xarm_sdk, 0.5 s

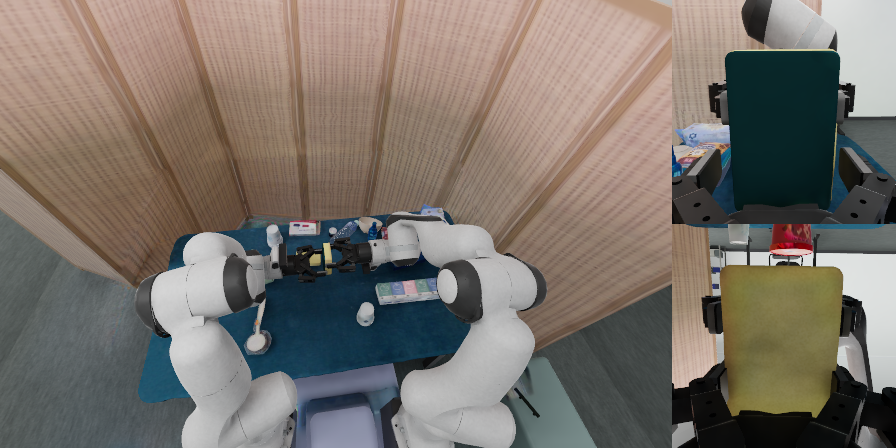R 477 50 271, -10 99 0, -99 -10 0, 64. L 478 62 232, 11 -99 0, -99 -11 0, 85. Camera -81 59 1148, 63 -4 -78, -3 -100 3
right.set_servo_cartesian([477.3, 49.6, 270.7, 84.3, 90.0, -179.9])
right.set_gripper_position(644)
left.set_servo_cartesian([477.6, 61.9, 232.1, 48.7, -89.7, 47.4])
left.set_gripper_position(850)

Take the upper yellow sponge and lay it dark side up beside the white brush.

right.set_servo_cartesian([477.3, 49.7, 270.8, 86.8, 89.8, -177.4])
right.set_gripper_position(255)
left.set_servo_cartesian([477.6, 55.1, 231.7, 64.0, -89.6, 32.1])
left.set_gripper_position(849)
